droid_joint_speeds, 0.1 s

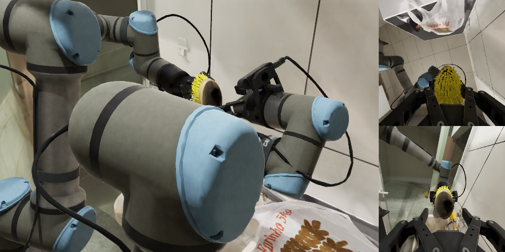R joints -69 -103 -108 -10 156 -54, 502 87 725, -4 97 -24, 96 10 25, 87. L joints -53 -105 -93 -156 31 9, 504 148 690, 13 -99 -7, 96 10 27, 60. Camera -40 -605 1163, 47 72 -51, 84 -54 0

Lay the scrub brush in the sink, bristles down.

[0.39, -0.22, 0.07, 0.67, -0.30, 0.57, 0.00, 0.00, 0.00, 0.00, 0.00, 0.00, 0.00, 0.47]
